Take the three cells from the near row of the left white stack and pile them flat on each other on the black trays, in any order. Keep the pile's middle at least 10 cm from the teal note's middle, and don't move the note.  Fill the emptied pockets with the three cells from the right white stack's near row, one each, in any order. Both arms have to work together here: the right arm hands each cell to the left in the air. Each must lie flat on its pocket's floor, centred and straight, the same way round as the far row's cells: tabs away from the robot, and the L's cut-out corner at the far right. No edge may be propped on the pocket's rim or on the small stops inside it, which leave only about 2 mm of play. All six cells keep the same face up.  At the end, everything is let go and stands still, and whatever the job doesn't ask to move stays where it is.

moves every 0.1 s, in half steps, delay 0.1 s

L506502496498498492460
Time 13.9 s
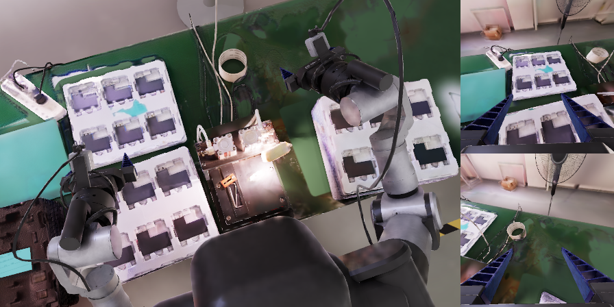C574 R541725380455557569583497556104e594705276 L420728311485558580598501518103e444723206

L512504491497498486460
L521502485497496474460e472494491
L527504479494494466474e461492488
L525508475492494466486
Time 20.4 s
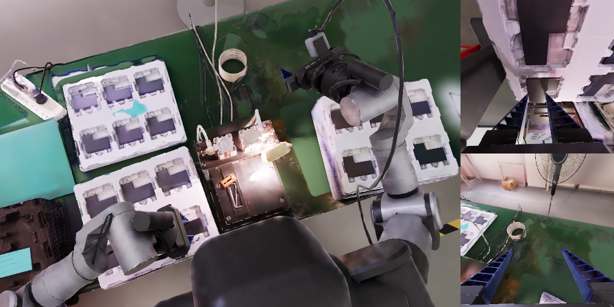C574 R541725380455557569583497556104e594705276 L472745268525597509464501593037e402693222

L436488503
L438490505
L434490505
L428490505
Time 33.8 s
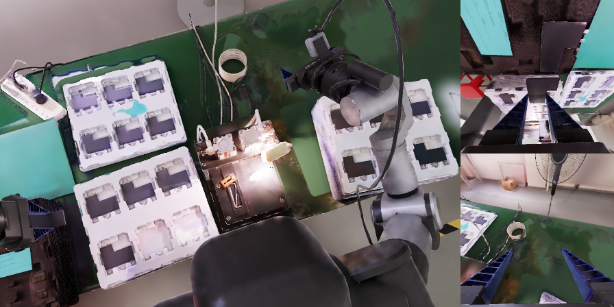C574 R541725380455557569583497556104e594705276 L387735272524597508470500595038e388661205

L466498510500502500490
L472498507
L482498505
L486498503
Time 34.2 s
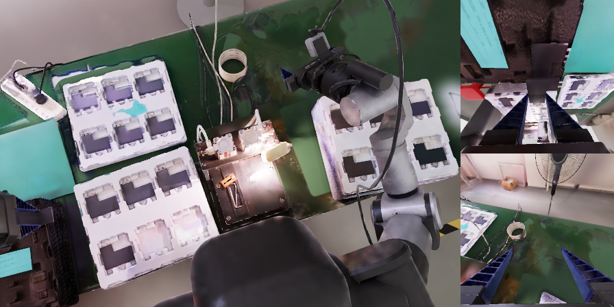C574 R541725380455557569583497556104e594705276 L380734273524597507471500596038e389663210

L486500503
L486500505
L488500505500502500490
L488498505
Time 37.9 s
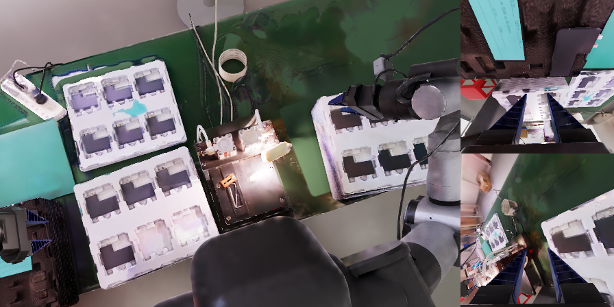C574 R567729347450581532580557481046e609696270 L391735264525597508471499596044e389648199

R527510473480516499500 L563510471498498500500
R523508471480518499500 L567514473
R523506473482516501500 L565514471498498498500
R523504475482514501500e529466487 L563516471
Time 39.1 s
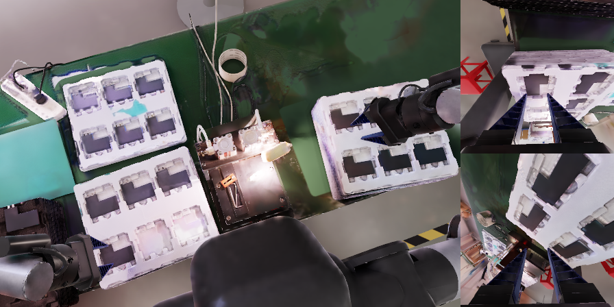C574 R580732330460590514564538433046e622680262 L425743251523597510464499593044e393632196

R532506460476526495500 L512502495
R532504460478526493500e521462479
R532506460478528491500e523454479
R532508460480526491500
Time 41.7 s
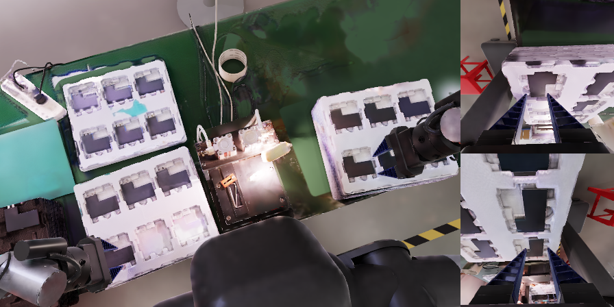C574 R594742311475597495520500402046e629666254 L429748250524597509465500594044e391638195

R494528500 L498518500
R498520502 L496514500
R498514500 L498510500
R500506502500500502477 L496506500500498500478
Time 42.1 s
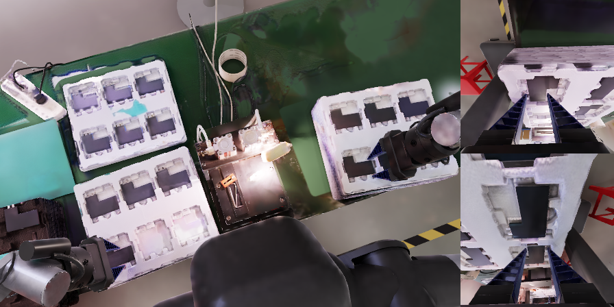C574 R593747311475597495519499402046e628669254 L429751250524597509464500593044e390643194

R500502502500500502477 L498502500500498500478
R500500502500500500486 L496502500500498500485
R498500500500500500486 L498502500500500500485
R498500500500500500486 L498500500500500500485
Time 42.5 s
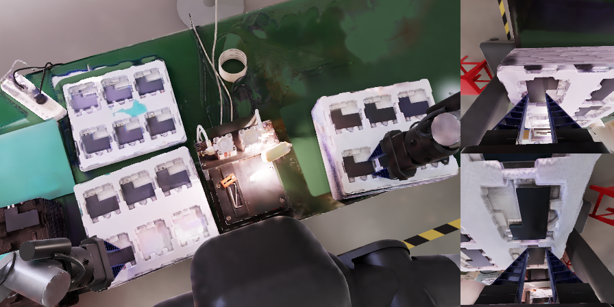C574 R593748311475597495519500402038e628669254 L429751250524597510464500593037e390643194

R498492502 L496490500
R500482502 L498480500
R500470502 L494468502
R500464500 L490460506
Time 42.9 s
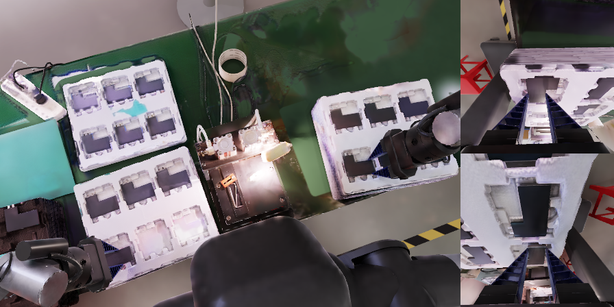C574 R593745311474596495519500402038e628668254 L428749250524597509463500593037e391639195

R502468500 L467464518
R502472500 L447468527
R502478500 L441474527
R500488500 L441474529
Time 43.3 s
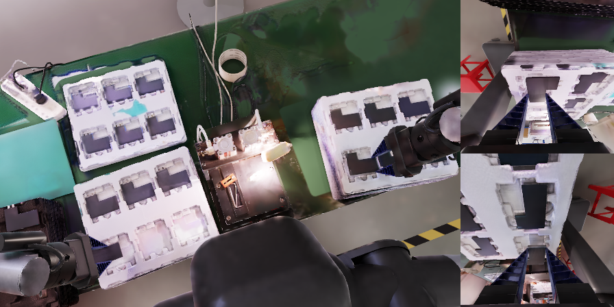C574 R593739311474596495519500402038e629666254 L422742253525596509464501593037e393632196

L439472531
L436472535
L435478533
L436482535502502500490
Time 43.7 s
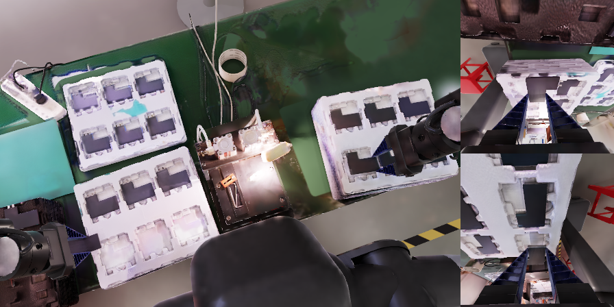C574 R593738311474597495519500402038e629665254 L409737258524597509464501593037e392634196

L436482535
L434486537502502500490
L432490537502504500490
L436490537502504500490
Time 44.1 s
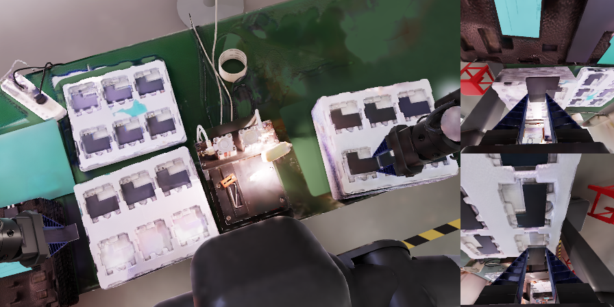C574 R593738311475597495519500402038e629665254 L396735264525597508467501594037e389645198

L440492535
L447496529502502500490
L457496524502504500490
L465496520
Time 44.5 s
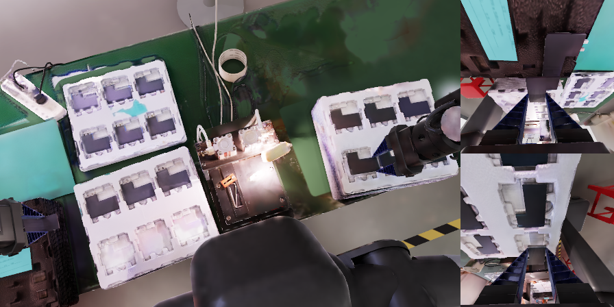C574 R593738311475597495519500402038e629665254 L384734270525597508470500595037e388656204

L473496515
L484498509
L488498509500502500490
L486498509
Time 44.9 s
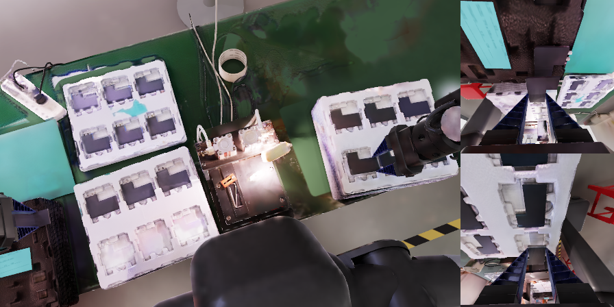C574 R593738311475597495519500402038e629665254 L380734272525597508470500596037e388659209

L486496509
L486498507
L488498507
L488498509
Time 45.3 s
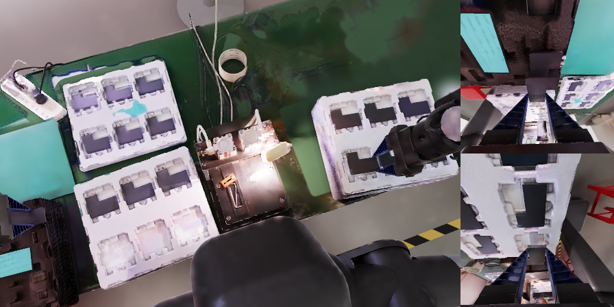C574 R593738311475597495519500402038e629665254 L377733273525597507471500596037e389660212

L490498506500502500490
L496498504
hold
hold
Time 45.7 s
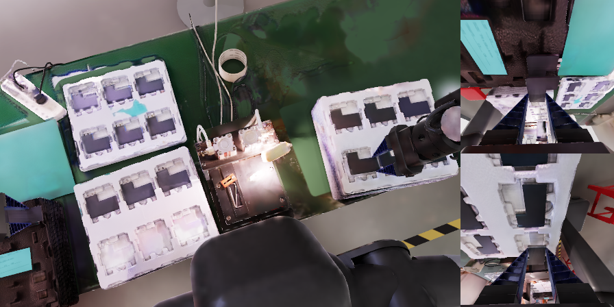C574 R593738311475597495519500402038e629665254 L375733274525597507472500596037e389661214

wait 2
R486498493500500504490 L484508495
R471494487498498508490 L465516490
R451492478497496514490 L467520490
R439490473497496516490 L478518495
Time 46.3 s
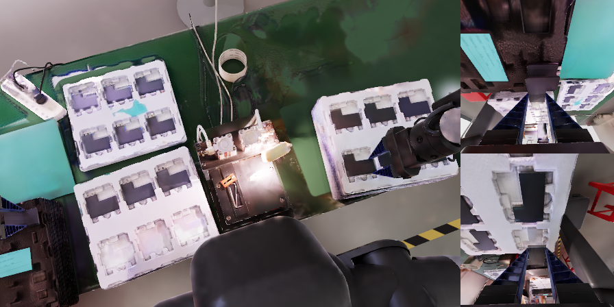C574 R589737309471595493520499402038e629666253 L371735273525597507472500596037e389662216

R449492478499498514490 L486514497
R449494478499498512490 L494512498
R441496475497498514490 L498512500
R445498477497496514490 L500510502
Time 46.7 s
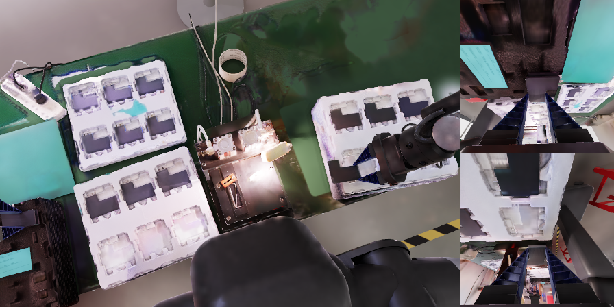C574 R576736303460591490522499402038e628670251 L369739272525597507472500596037e390664218

R445500477497496514490 L498506500502500500517
R437500475497496516490 L498502500502500500517
R443500477499496514490 L500500500500500500513
R443500477499498512490
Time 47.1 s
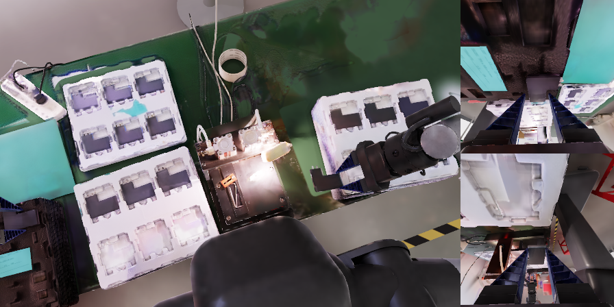C574 R566736299453587487524499403038e628673250 L369740272525597507472500596052e390664218

R435500475498498510490
R443500479498498508490
R443500481500498506490 L502488500e498482496
R435500479 L502476500e496476492
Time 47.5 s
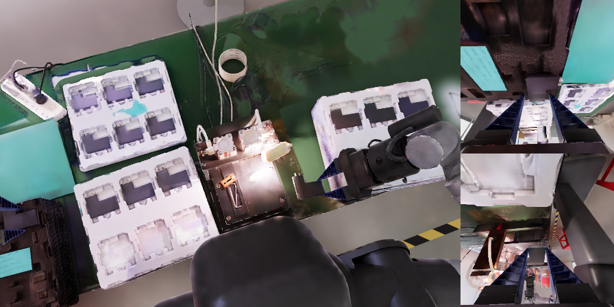C574 R554736294448584486525499403038e627676250 L369739272525596507472500596053e390664218

R441500477500498504490 L500474498
R441500479e489524515 L528482499
R433500479e487526521 L550486500
R437496481 L550492498
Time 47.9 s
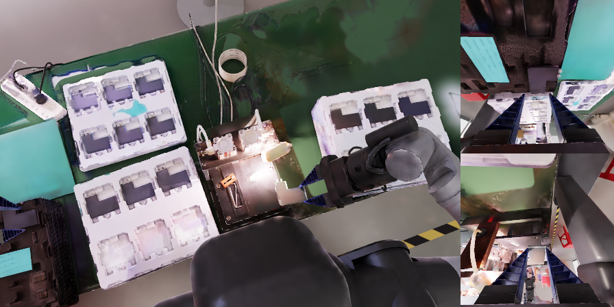C574 R542736290447583486524499403038e625679252 L372735272525597508471500596053e389659214

R441498479 L556494495
R435498479 L568496495
R439498477 L566498495
R439498479 L568498495
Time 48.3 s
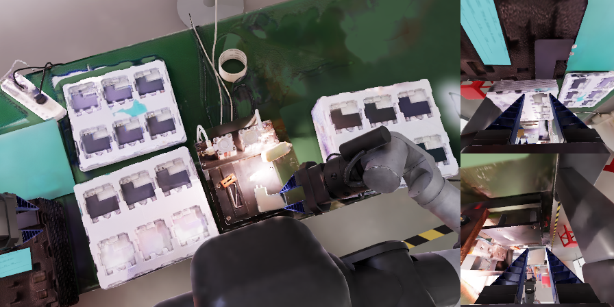C574 R530736286447583486525499403038e622683257 L384733272525597508471500596053e388655207

R435498477 L572496497500502502500
R437496479 L568496497
R437496479 L566496495498502504500
R435498479 L570494495496500506500
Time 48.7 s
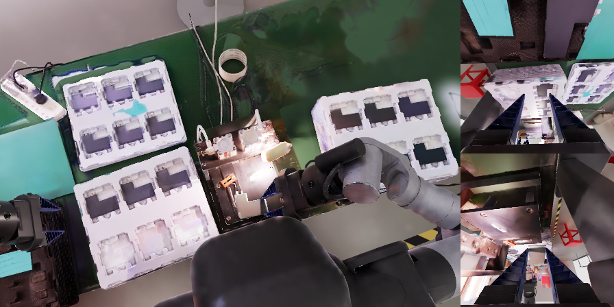C574 R518736282446583486524500403038e617688264 L397732271523597507471500596053e388650203

R439498479 L568494495498500504500
R437498481500494500490 L568496497498500506500
R433498481500494500490 L570496495498500508500
R437500485502494500490 L570494497498502506500
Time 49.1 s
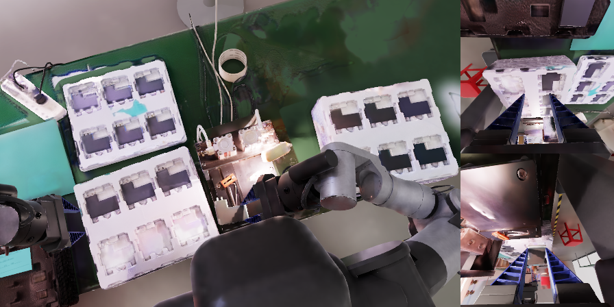C574 R505736278447583485526499403038e607696272 L410732271518598506468500595053e388648203

R439502485502494498490 L568496497498502506500e497522514
R433502487502494498490 L572496497498502506500
R437500487500494498490 L570494497498502504500
R439500489500494498490 L568494497498500506500
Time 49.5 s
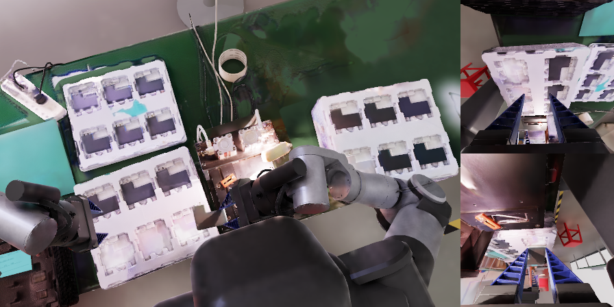C574 R491736275449584484529499404038e591702281 L426730270513599504467500594053e388653208

R434502491502494498490 L572494497498500508500
R437502489502494498490 L568494497498502506500
R441502489502494496490 L566494497498502506500
R440504491502494496490 L570494497498500506500
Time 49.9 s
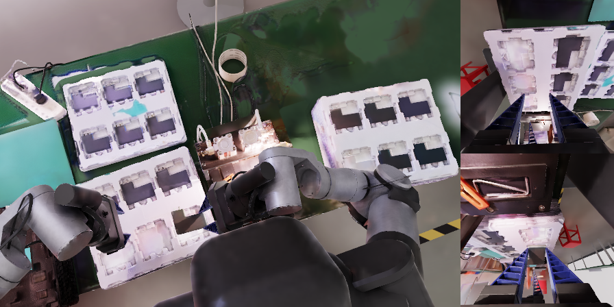C574 R480737273451585483532500405038e578705285 L437730270509600503465500594053e389658216

R442502491502494498490 L568494497498502506500
R460502494 L558494497498502506500
R476502497 L548496498498502506500
R484502499500498498490 L540496498
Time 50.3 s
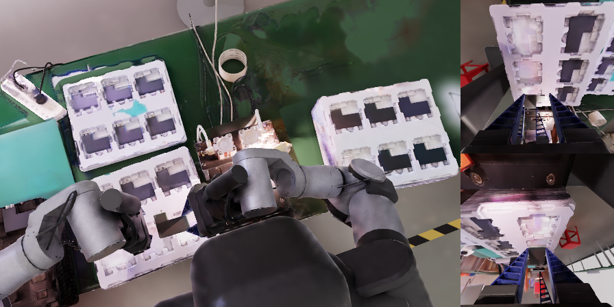C574 R471737272452586482535500406038e567705288 L450729269504600501464501593053e392664228

R486500497 L532498499500500504500
R488500497 L526498499e512480533
R492500498 L518498497e505470522
R494500500 L512498499
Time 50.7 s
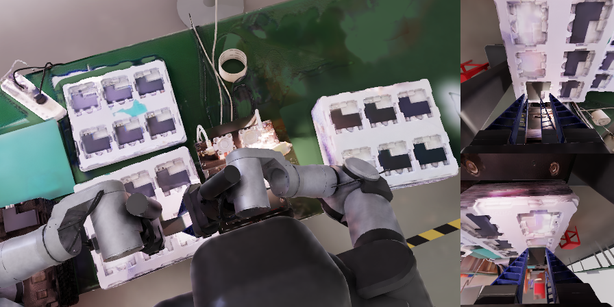C574 R468737272453587482536499407038e564705288 L457728269502600501464500593053e396664237

L514500497498500502500
L516498497
Re502492510 L512498499e509480520
Re502490510 L512500499500500502500e507476518
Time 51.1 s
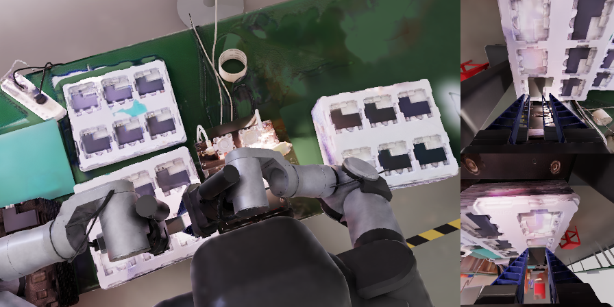C574 R468737271453586482536499407038e564705289 L459728269502600500464500593053e397663240

L510498500
L508500500
hold
hold
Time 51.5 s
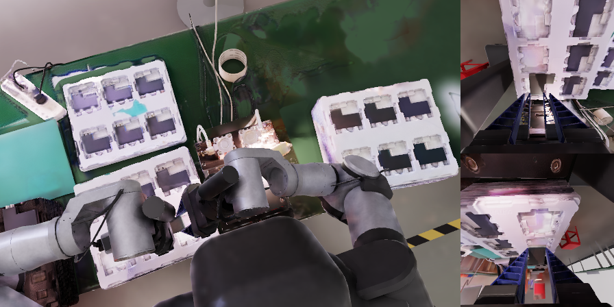C574 R468737272453587482536500407038e564704290 L461728269501600500463500593053e398660242

hold
hold
hold
L502514500498502504500
L506528502496504506500
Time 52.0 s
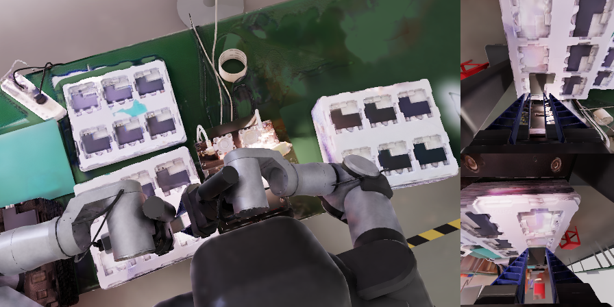C574 R468737272453587482536500407038e564704290 L461729269500600500464500593053e399661242

L506532502494504504500
L502530502
L498524498e500494502
L498522496e498488500
